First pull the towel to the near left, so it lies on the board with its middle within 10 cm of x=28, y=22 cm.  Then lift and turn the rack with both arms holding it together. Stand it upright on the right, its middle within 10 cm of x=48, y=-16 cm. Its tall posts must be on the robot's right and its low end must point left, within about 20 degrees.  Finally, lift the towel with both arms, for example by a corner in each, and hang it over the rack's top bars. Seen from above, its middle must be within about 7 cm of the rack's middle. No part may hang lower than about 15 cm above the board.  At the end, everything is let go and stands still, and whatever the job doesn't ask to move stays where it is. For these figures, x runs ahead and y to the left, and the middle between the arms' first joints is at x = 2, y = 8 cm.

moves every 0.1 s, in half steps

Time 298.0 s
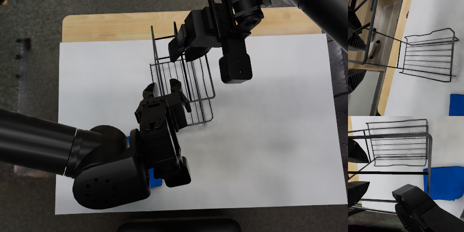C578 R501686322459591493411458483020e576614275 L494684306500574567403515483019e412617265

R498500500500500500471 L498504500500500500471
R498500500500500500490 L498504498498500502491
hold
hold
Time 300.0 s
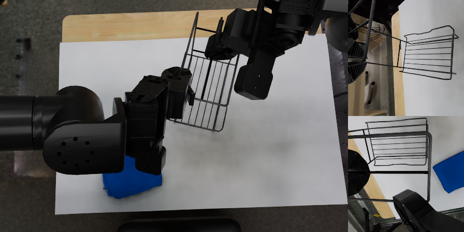C578 R519676321460591512413459526004e606606260 L504674309530575559406515529004e404606260

R544492496502532500497 L533492514500532500497
R544492496502532502497 L535494514502532500497e510498505
R544492496502534500497 L535494514502534500497e512500509
R546494494500534500497 L539496514500534498497
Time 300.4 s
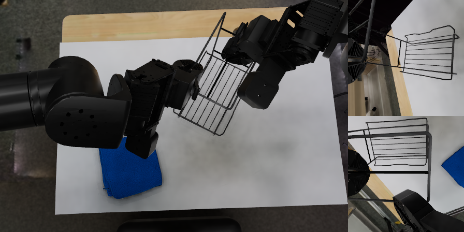C578 R528676319464591521422459547003e615606252 L511674312544574550416515552004e407604261

R544494494502532500497 L539496514500534500497
R544494494502534500497 L539496514500534500497
R544494494502534500497 L541496514500534500497
R544494494502532500497 L543496514500532500497
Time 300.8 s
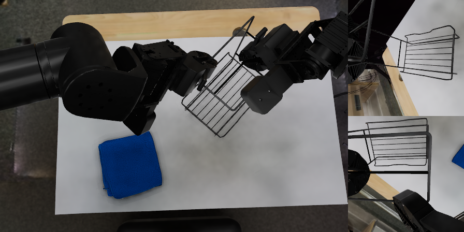C578 R537676318471591529436459565004e621607245 L519674315555574538431515571004e413602264

R544494494502532500497 L543496514500532500497
R544494494502534500497 L545498514500534500497
R542496494502534500497 L545498514500534500497e549504520
R542498492502532500497 L547500512500532500497e551508519
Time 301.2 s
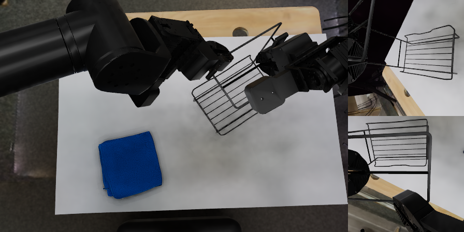C578 R546676316479591535454459579004e624608240 L528674318563575523451514586004e423601268

R544498492502532500497 L549500512498532498497
R544500492502534500497 L551502511498532498497
R542502494504534500497 L551504511500532500497
R540508492502532500497 L549512510500530500497
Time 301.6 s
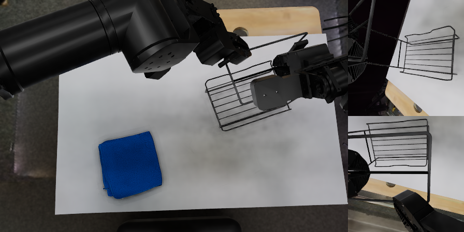C578 R555677314489591539475459588004e626609238 L538675320566575507474514595004e436602271

R536512492502526500497 L544516508498526498497
R526510497502518500497 L532514504498520498497
R514514499502512500497e498498504 L520518503500512500497
R508516500502508500497e496498506 L512520503500506500497e514530505
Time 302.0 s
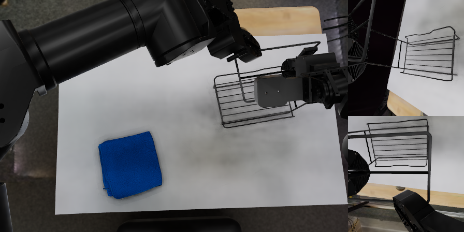C578 R560681313494591541486459590004e626610238 L543679321566575498486514598004e445605272

R508516500 L510520499498504498497e508532506
R506512502500504500497 L510516499498504498497
R504508502 L506510500
R502504502 L504508500
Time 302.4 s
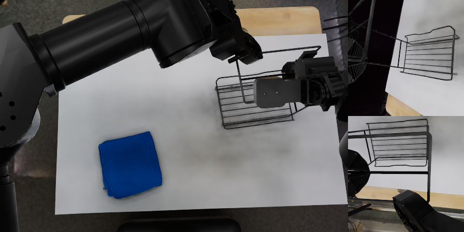C578 R561684312495591540489459591004e625610239 L544682321567575496489515598004e446609273

R500506504 L502508500
R500508504 L502510500
R500508502 L502510500e498522502
R502508502 L504510498e498524502
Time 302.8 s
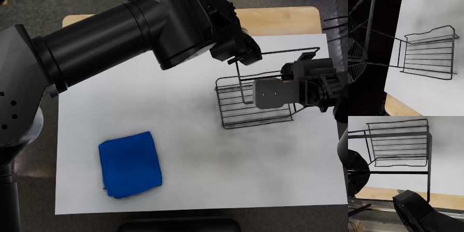C578 R561686312495591540489459591004e625611239 L544684321566575497489514598004e446611273

R500504502 L504506498
R500498504
hold
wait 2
R500498502502500500523 L502500498500500500523
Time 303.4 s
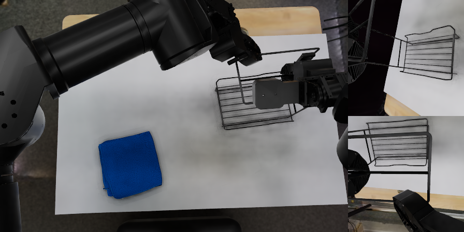C578 R561686312495591541489459590005e625611239 L545685322567574496489515598006e446613273

R500498502502500500523 L500500498500500500523
R500500500500500500519 L500500498500500500518
R500500498500500500508 L500500500500500500507
hold
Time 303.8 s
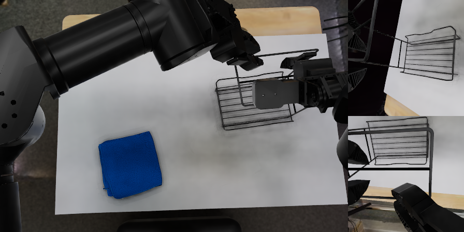C578 R561686313495591541489458590025e625611239 L545685321567574496489515598025e446613273

hold
hold
hold
R502488494500500500514 L498484504500500500515
R501476490500500500514 L498468506500500500515
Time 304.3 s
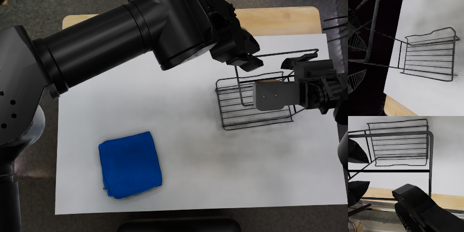C578 R561686312495591541489459590029e625611238 L545684321567574496489515598029e446612273

R497460484502500500511 L490446506502500500511
R491454478 L484436501
R479458473500496500500 L463448486500498500500
R468464470500494498500 L450464470
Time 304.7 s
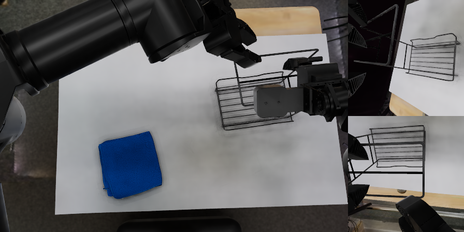C578 R559677306495591541488459590039e626609237 L539673319567574496488516598039e440606272

R458474468500488498500 L440482463494490504500e429496492
R450480468500482498500 L444488461488482505500e437502491
R448490469498478496500 L446494457486480505500
R446496471498472494500 L442502459486478507500
